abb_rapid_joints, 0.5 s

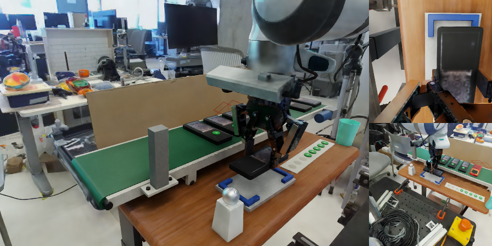R joints 27 21 -19 -136 14 155 84, 495 57 62, -1 -1 -100, 100 5 -1, 53. Camera 251 422 295, 75 -55 -37, -59 -81 2
MoveAbsJ [27.3,21.2,-18.8,-136.5,13.8,154.7,84.0], vmax, fine, tool0;
g_MoveTo 52.9;

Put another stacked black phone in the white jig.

MoveAbsJ [26.5,24.7,-16.9,-136.6,17.0,158.7,83.3], vmax, fine, tool0;
g_MoveTo 35.1;
